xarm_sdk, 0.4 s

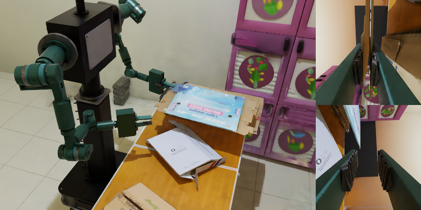R 303 -47 237, 86 51 2, 0 -4 100, 28. L 287 388 185, 98 -22 -2, -2 0 -100, 11. Camera 789 -1239 1211, -29 77 -56, 94 35 0
right.set_servo_cartesian([303.1, -47.4, 237.1, 89.1, -1.9, 120.7])
right.set_gripper_position(302)
left.set_servo_cartesian([287.1, 388.4, 184.6, -91.0, -0.1, -102.8])
left.set_gripper_position(115)

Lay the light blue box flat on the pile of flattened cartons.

right.set_servo_cartesian([309.2, -52.0, 220.0, 93.7, -16.7, 116.3])
right.set_gripper_position(210)
left.set_servo_cartesian([248.4, 495.9, 161.5, -91.8, 1.3, -101.9])
left.set_gripper_position(0)
